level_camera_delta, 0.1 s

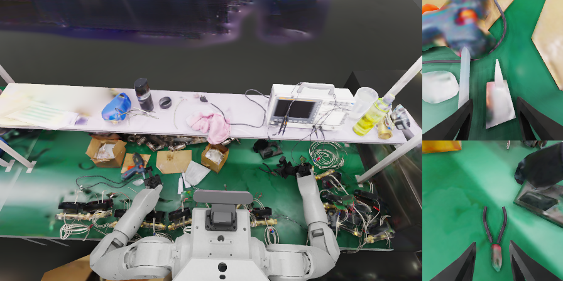R 469 1397 697, -56 67 49, 65 -1 76, 40. L -360 1472 638, -32 76 57, 91 8 41, 51. Camera 1502, 2 84 54, 100 -3 0

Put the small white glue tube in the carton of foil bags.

R500500500500500500501 L509516488504501504499
